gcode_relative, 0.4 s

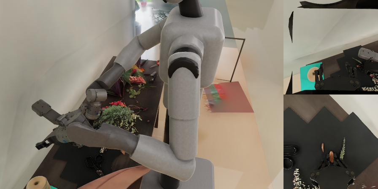R 438 141 18, 27 30 -92, 74 -68 0, 12. L 461 322 231, 77 -22 -60, -27 -96 1, 72. Camera -2 744 848, 18 -76 -62, -97 -23 0

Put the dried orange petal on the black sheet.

T1 G91 G1 X0.3 Y-0.7 Z-0.6 A0.0 B0.0 C0.0 S25.3
